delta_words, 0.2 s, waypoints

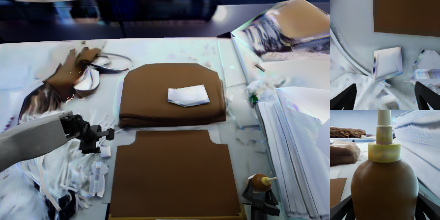R 389 747 97, 26 -8 96, 97 0 -26, 66. L -307 709 260, 10 99 2, 10 1 -100, 71. Base. Head 0 58. Camera 812, -1 85 53, 100 1 0

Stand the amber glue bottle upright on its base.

R left 1 down 6 away 1 tipaway 0 close 40 L right 0 tipaway 0 open 1 B500500500 E500500
